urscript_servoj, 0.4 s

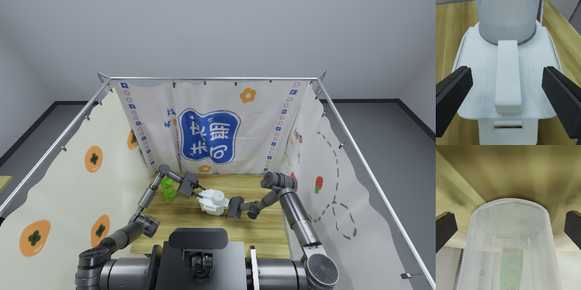R joints -10 97 -65 -78 -54 21 -20, 470 -77 26, 20 68 -71, -96 28 0, 80. L joints -126 -94 115 -73 -66 91 70, 512 64 195, -22 -79 -57, -96 27 0, 52. Camera -124 -67 1369, 67 2 -74, 1 -100 -2
servoj([-0.1677, 1.6990, -1.1368, -1.3666, -0.9407, 0.3724, -0.3540]) # right
rq_move(0) # right
servoj([-2.1966, -1.6394, 2.0022, -1.2779, -1.1437, 1.5953, 1.2177]) # left
rq_move(90) # left

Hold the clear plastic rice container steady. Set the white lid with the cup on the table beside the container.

servoj([-0.1762, 1.6865, -1.0911, -1.3550, -0.9119, 0.3337, -0.4120]) # right
servoj([-2.1903, -1.6466, 2.0090, -1.2748, -1.1351, 1.5829, 1.2201]) # left
rq_move(153) # left
